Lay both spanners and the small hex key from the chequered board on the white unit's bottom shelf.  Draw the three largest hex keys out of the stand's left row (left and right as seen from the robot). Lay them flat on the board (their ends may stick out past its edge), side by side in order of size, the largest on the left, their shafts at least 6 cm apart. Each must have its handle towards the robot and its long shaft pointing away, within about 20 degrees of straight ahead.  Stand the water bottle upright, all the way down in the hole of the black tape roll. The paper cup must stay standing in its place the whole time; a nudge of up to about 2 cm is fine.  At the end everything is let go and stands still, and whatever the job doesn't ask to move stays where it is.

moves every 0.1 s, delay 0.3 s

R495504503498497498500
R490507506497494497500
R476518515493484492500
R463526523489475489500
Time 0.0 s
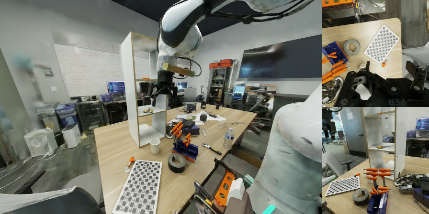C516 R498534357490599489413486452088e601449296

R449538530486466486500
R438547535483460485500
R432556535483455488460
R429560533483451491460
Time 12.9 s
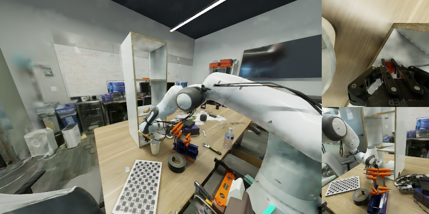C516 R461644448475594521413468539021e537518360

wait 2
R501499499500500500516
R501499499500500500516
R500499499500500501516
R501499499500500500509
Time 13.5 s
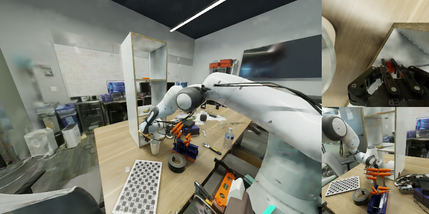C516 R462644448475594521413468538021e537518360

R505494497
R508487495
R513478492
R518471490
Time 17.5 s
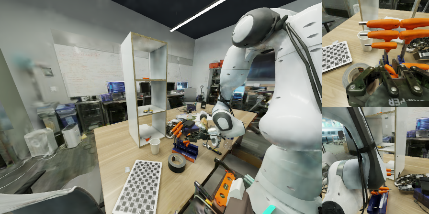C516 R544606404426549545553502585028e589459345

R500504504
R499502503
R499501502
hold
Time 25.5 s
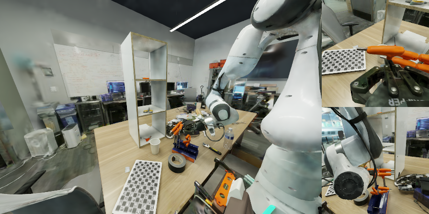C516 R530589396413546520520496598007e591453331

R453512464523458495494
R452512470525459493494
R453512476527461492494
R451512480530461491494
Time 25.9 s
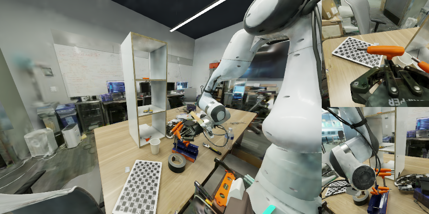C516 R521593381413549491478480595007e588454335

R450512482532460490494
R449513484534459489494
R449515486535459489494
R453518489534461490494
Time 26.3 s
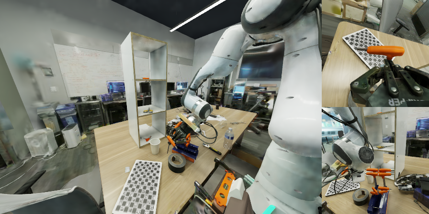C516 R507597374427563473440462571007e581455334

R457522490533463491494
R463528493533464491494
R466533495534464490494
R470540497536463490494
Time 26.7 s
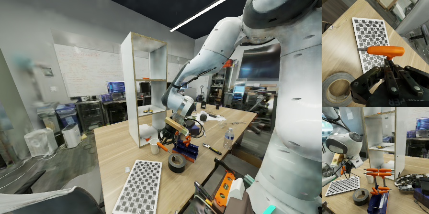C516 R492600369449582474415455525007e573457331

R472545497537463490494
R479552500537466490494
R486557503537468491494
R494560506533474492494
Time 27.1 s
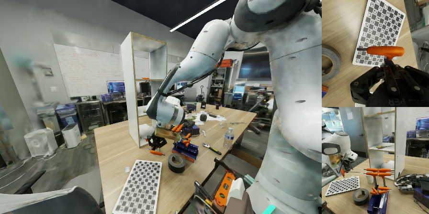C516 R482608368466594492410465476007e562461331

R500561508528478493494
R502556510520484495494
R503550512513489496494
R502540512507493497494
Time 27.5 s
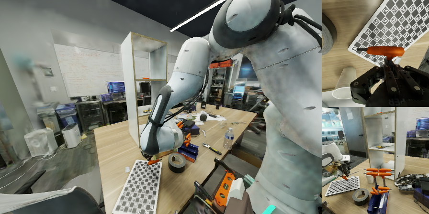C516 R477622367472594518420487441007e545472328

R500532510504495498494
R499525507502496499494
R500520506501496499494
R502517504501497499494e494514506
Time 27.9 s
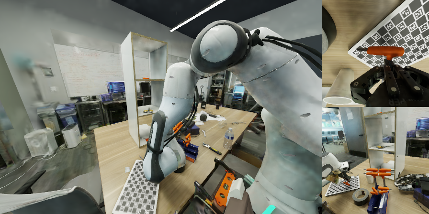C516 R478636368473592528425498434007e533485328

R502514502e495511505
R503511501
R503509500
R503506500
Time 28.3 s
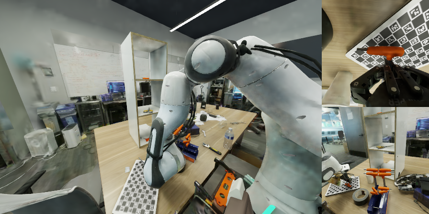C516 R478641369473592529427500432007e530490330

R503505500
R503504500
R503503500
R503503500
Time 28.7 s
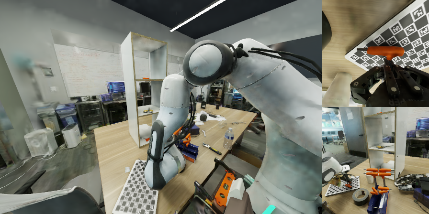C516 R478643369472592529427500432007e529492331

R503503500
R503502500
R502501501
hold
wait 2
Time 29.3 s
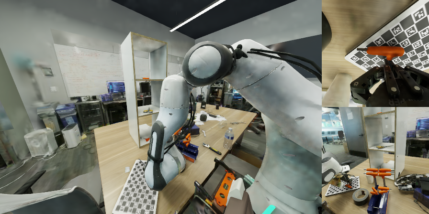C516 R478644369473592529427500431007e529492331

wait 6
R500501498499499500520
R500501498499499500520
R501500499499500500519
R501500498499500500510
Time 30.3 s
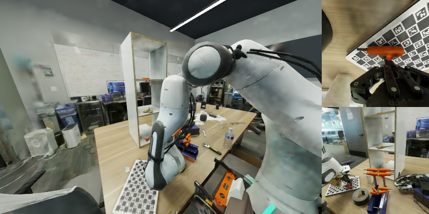C516 R478644370473592529427500431007e529492331

R502492496
R503484494
R508466491497503500500
R513448488495506499500e528447474
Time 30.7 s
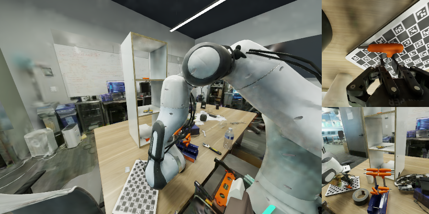C516 R478644370472592529427500431027e530492332

R521437485486517499500e543431471
R527431481478527500500
R535431481472536501500
R541433482468542503500
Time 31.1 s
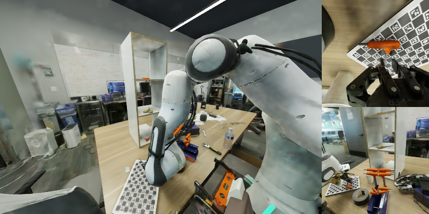C516 R479638369473592528426498433027e533486330

R547442484467545505500
R550451486467546507500
R554463490467547510500
R554472493468547512500
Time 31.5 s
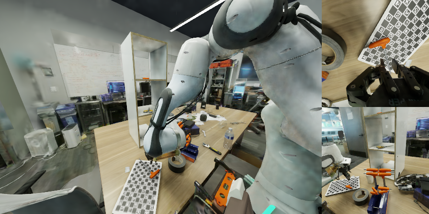C516 R486622367478597512408484465027e547469326

R555483498471547515500
R555491503473546517500
R552495510475546520500
R548497517477546522500
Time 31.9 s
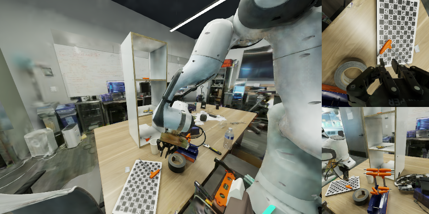C516 R503613367471595493406473520027e564459327

R541494527480546524500
R536491535482547526500
R531488542484547528500
R528487547486547529500
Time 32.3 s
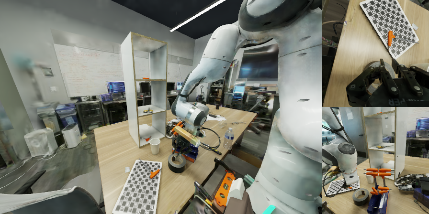C516 R521615371451586488433471568027e573457332

R525488552487546529500
R523488555488546529500
R519489554489543527500
R517490552489540526500
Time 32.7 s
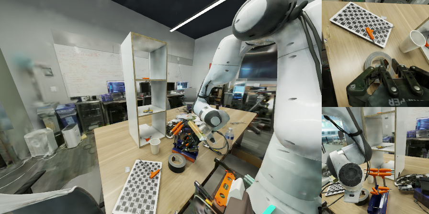C516 R532612383427569504481474595027e580457339

R513490548490535523500
R511490544491532521500
R508492536493525517500
R505493528495518513500
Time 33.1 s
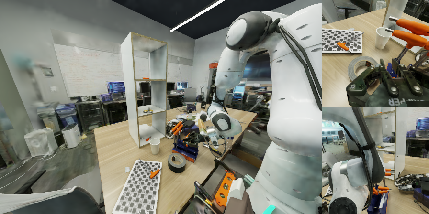C516 R539608398419550532528485595027e584461347

R503495519497512509500
R501497514498508506500
R500497511499505504500
R499498509499504503500
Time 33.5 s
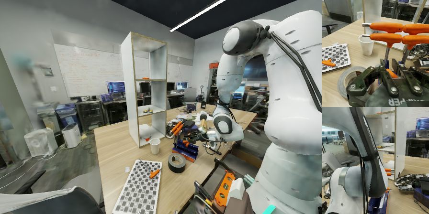C516 R541607406421540547550496587027e585463351

R499498509499504503500
R499498509499504503500
R499498507500503502500
R499500505
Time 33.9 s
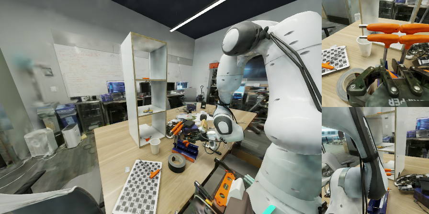C516 R542606407422539549552498585027e585463351

R499501502
hold
hold
hold
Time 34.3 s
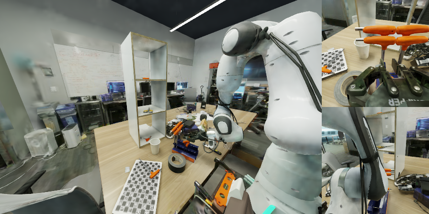C516 R542606409423538551555499584027e585463352

hold
hold
hold
R493503505
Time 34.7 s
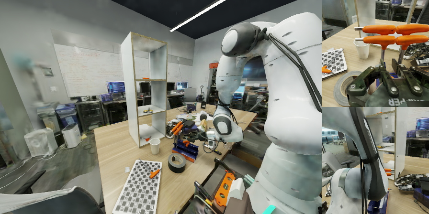C516 R542606409423538551555499584027e584464352

R486506509
R478511515
R472516518
R474517517
R478518515
R486515511
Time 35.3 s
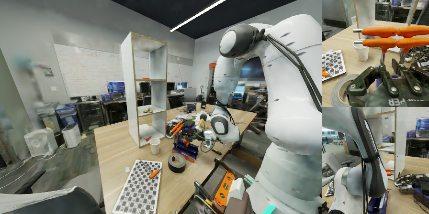C516 R537606412423536552555499583027e582465353

R493513508
R498509505498500498500
R501507503498500498500
R502505502
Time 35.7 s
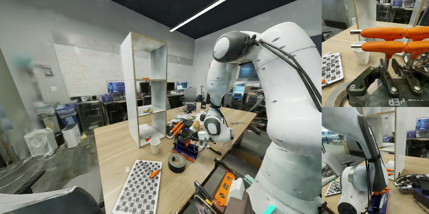C516 R530610416422535551554499584027e578469357

R502503501
R503503501
R503503500
R502502500
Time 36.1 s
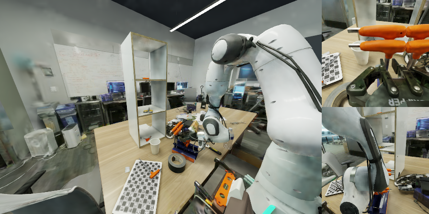C516 R529611417422535551554499584027e577470358

hold
R500500500499500499474
R500499500500500499474
R500498500500500500476
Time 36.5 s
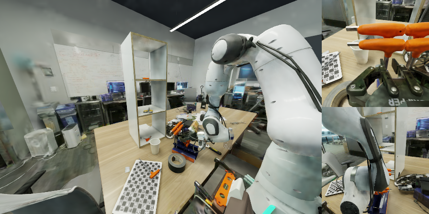C516 R530612417422537551555499584027e577470358

R500498499500500500486
R500497499500500500491
R500497499500500500491
R500497499500500500491
